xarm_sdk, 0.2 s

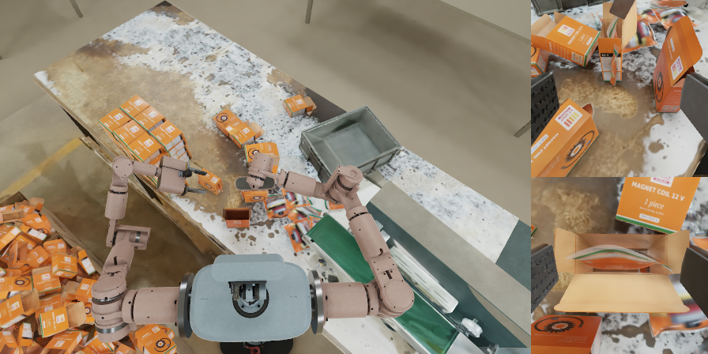R 512 -10 183, 43 1 -90, 3 -100 0, 81. L 507 209 220, 3 -83 -55, -100 -4 0, 81. Camera -104 -18 1376, 48 -3 -88, -3 -100 2
right.set_servo_cartesian([512.2, -10.5, 183.5, 179.8, -25.6, 1.5])
right.set_gripper_position(839)
left.set_servo_cartesian([506.5, 208.7, 220.0, 179.9, -56.6, -87.7])
left.set_gripper_position(844)

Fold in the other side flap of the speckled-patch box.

right.set_servo_cartesian([513.2, -16.3, 182.5, 180.0, -25.6, 2.0])
right.set_gripper_position(431)
left.set_servo_cartesian([506.5, 208.7, 220.1, 179.9, -56.6, -87.7])
left.set_gripper_position(849)
